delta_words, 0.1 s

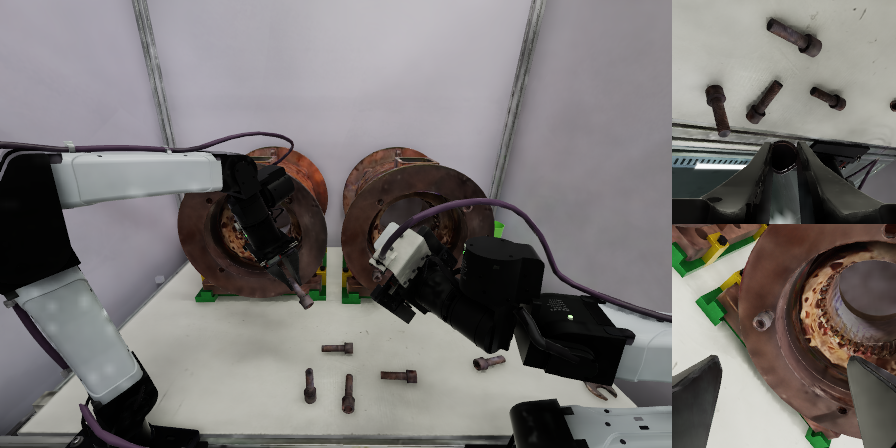R 112 252 415, -47 4 88, 61 -71 36, 74. L -91 315 473, 29 94 17, 78 -34 53, 14. Camera 500, 0 37 93, 100 0 0

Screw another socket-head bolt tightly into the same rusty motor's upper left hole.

R left 60 up 5 near 3 tipaway 13 ccw 11 tipright 15 open 1 L right 41 up 58 away 5 tipnear 6 cw 2 tipright 24 close 14
